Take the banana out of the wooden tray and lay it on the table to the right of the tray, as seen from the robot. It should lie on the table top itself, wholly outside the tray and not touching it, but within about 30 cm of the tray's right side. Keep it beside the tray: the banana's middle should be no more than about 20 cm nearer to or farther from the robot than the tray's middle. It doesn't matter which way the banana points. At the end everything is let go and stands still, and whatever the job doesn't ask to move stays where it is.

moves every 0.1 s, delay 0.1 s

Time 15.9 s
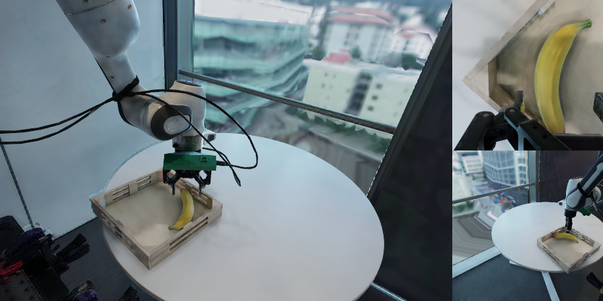C528 R480633409501600499400500491072e424486348

hold
hold
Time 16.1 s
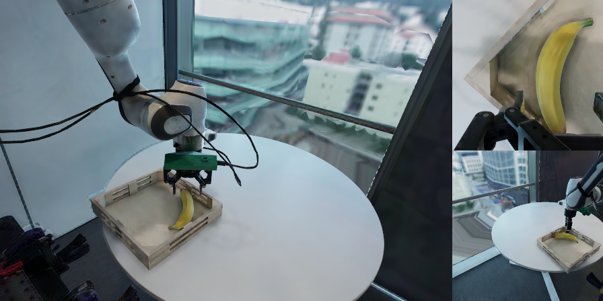C528 R481633410500600500400500490072e425486348

hold
hold
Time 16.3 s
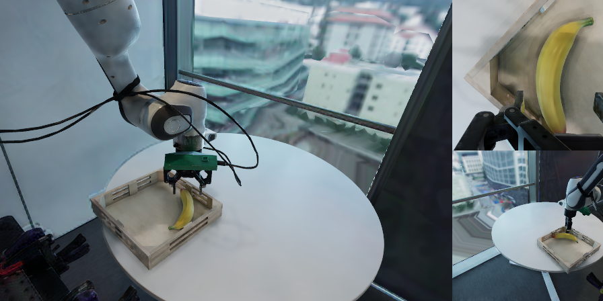C528 R481633410500600500400500490072e425486348

R501511501
R503522502499498500500
R503534503
R504543503
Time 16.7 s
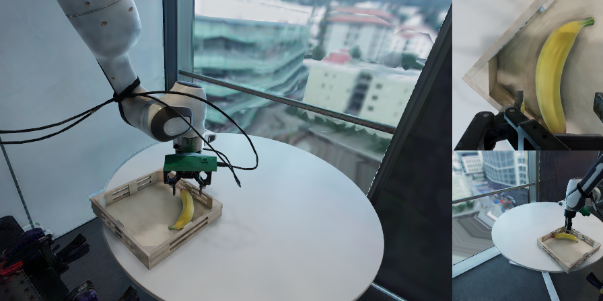C528 R480635410500600500401500490072e425487349

R504542503
R504537503
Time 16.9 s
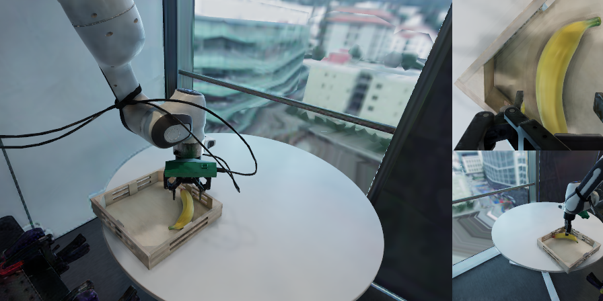C528 R480640410500600500401500489072e427490351

R504527503
R504519503
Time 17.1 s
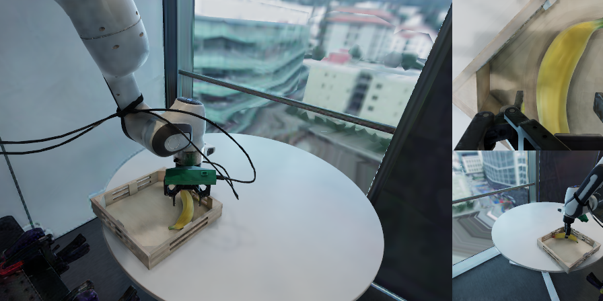C528 R480646410500600499401500489072e429494353

R504511503
R503506503
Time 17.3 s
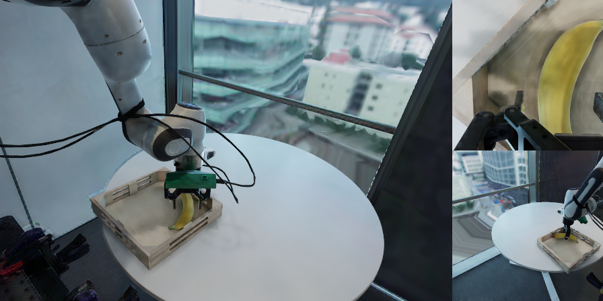C528 R481648410500600499401500489072e430495354

R503503502
R502502502
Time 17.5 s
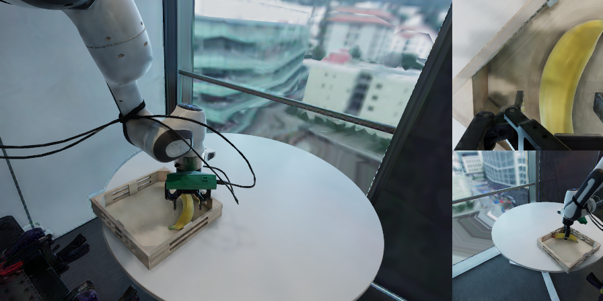C528 R481649410500600500401500489072e430496355

R502502501
R501503501
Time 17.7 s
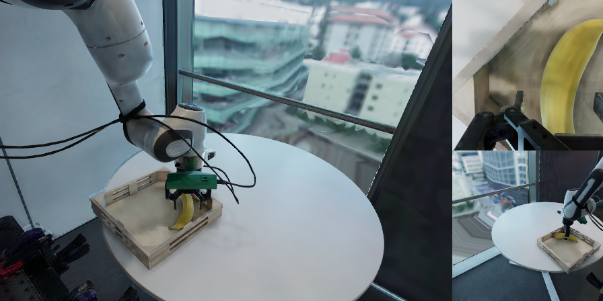C528 R481649410500600500401500489072e430496355

R500503500
R500502500
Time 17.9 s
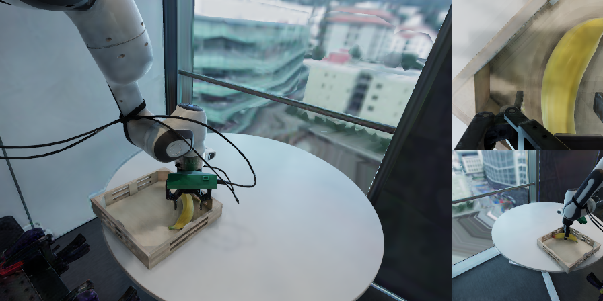C528 R481649410500600500401500489072e430496355

hold
hold
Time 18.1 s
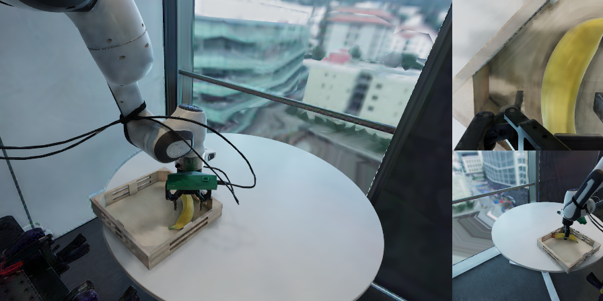C528 R481650410500600500401500489072e431497355

hold
hold
R500499499500500500460
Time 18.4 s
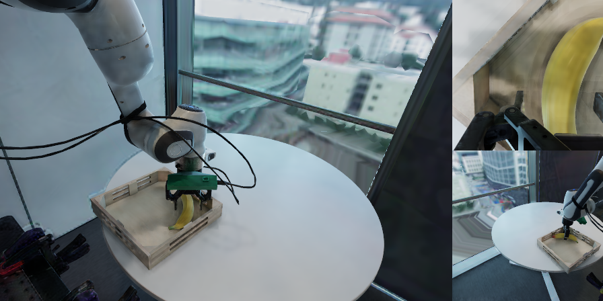C528 R481650411500600500401500489072e431497355

R500499499500500500460
R500499499500500500460
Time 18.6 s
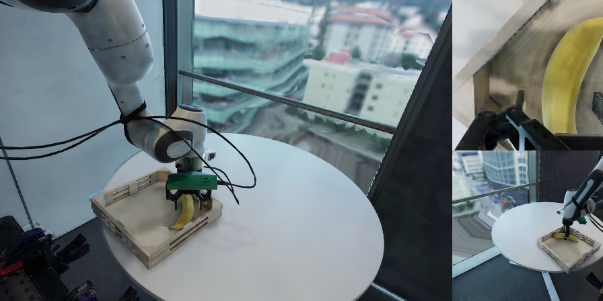C528 R481650411500600500401500489065e431497355

R500499499500500500460
R499499500500500500460
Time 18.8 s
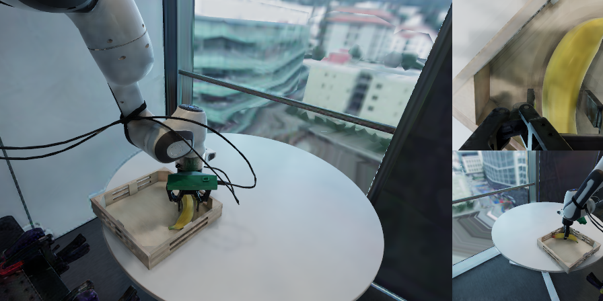C528 R482650411500600500401500489046e431497355

R499499500500500500460
R499499499500500500466
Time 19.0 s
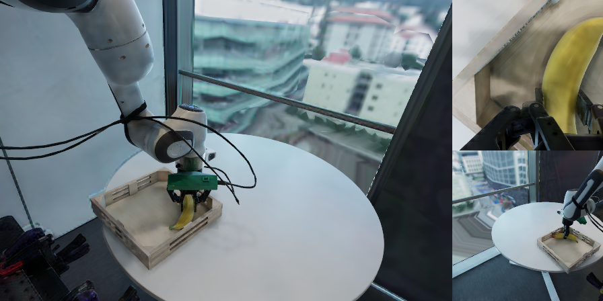C528 R482650411500600500401500489034e431497355

R499499499500500500467
R499499499500500500468
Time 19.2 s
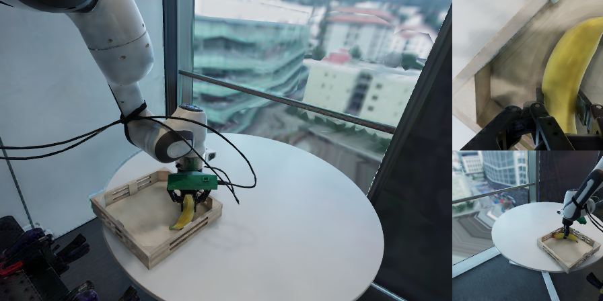C528 R482650411500600500401500489033e431497355

R499499499500500500468
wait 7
R495490497
R491481495
R490460487
R491440481
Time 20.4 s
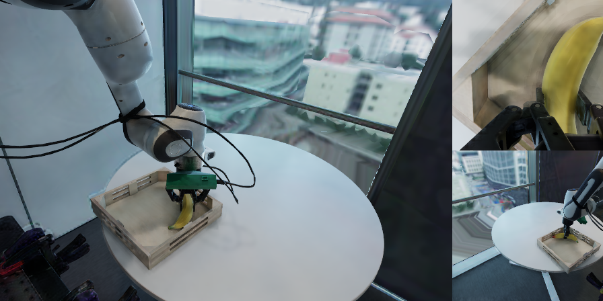C528 R481648410500600500401500489033e430495354

R510433468
R529433457
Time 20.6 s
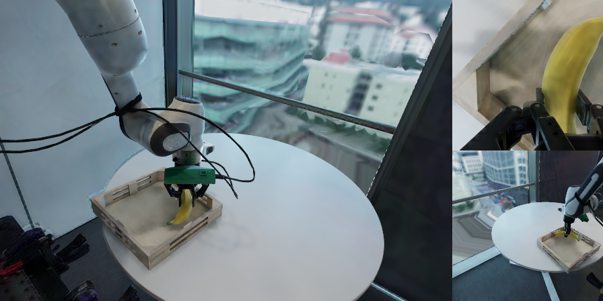C528 R480641409501600501401501489033e428490351

R551452448
R565472444
